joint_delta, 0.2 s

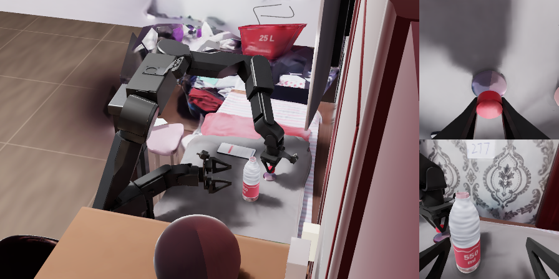R joints 16 23 45 -123 4 -38 8, 410 -102 176, 98 19 1, 19 -98 5, 94. L joints 74 -23 -107 89 102 48 -56, 551 96 69, -1 0 -100, -31 -95 1, 28. Torso joints 60. Base. Camera 664 -1577 1478, -17 78 -61, 98 22 0

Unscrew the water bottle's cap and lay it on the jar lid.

R507506491492498506500501 L500500500499500500500472
